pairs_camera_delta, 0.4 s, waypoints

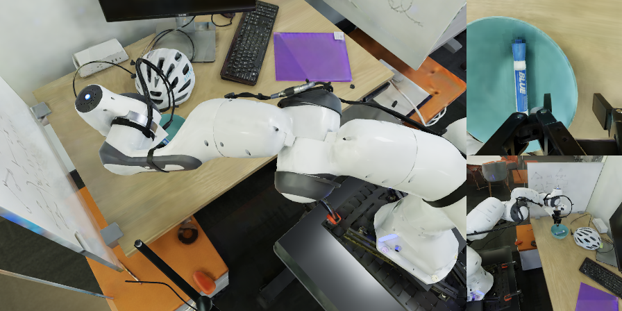R -274 -16 1037, 12 32 94, -69 71 -15, 50. Camera 987, 1 -46 -89

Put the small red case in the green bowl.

position x=+70 y=+22 z=-67 rotation rx=-0.9 ry=+0.4 rz=-0.5 grip=+16
